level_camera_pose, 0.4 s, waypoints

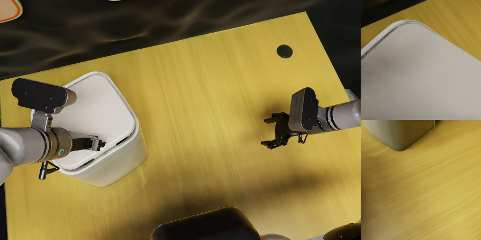R 248 804 253, -48 87 12, 23 0 97, 63. L -197 648 186, 17 93 32, 96 -9 -27, 0. Camera 977, 0 94 34, 100 0 0
R562701313452587512523500597063 L451662297517593532596491473000

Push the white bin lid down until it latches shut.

R562701313452587512523500597064 L451664296517594531596491474000
